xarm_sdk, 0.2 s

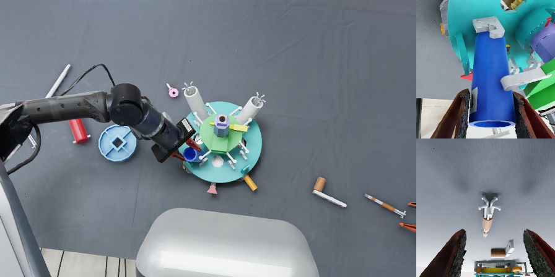R 277 -477 50, 20 50 -85, -93 37 0, 47. L 357 84 138, -18 -54 -82, 67 -68 30, 34. Camera 159 23 1027, 26 3 -96, 10 -99 0
right.set_servo_cartesian([277.1, -477.3, 49.6, -179.9, 32.3, -111.8])
right.set_gripper_position(484)
left.set_servo_cartesian([356.5, 83.9, 138.1, 159.9, 29.1, 34.7])
left.set_gripper_position(346)

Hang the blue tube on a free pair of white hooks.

right.set_servo_cartesian([276.9, -477.0, 49.6, -180.0, 32.2, -111.8])
right.set_gripper_position(496)
left.set_servo_cartesian([354.1, 88.1, 134.5, 156.7, 28.7, 33.7])
left.set_gripper_position(209)
